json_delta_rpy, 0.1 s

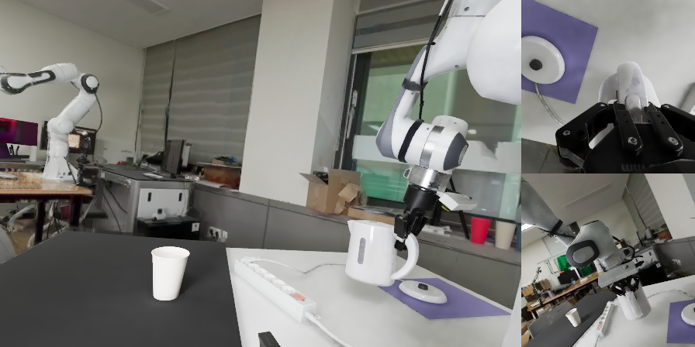R 476 -242 184, 21 6 -98, -34 94 -1, 20. Camera -153 379 357, 95 -30 -4, -29 -95 13

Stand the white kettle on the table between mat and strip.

{"arm": {"position": {"x": -4.3, "y": 11.2, "z": -0.1}, "rotation": {"roll": 0.2, "pitch": -0.1, "yaw": -3.4}, "grip": 0.00}}
